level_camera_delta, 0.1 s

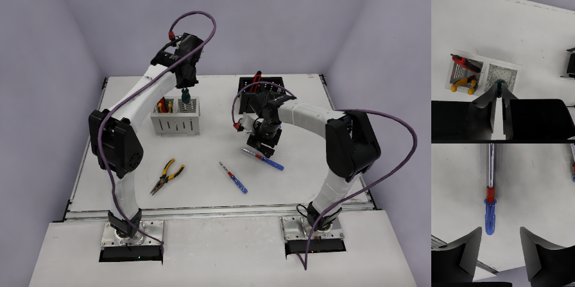R 222 785 466, -6 100 7, 42 -4 91, 59. L -104 601 634, -18 66 73, 97 -1 24, 6. Camera 858, 1 85 53, 100 -2 0

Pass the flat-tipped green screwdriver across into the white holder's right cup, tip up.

R513501480491501493499 L495496501504496504494
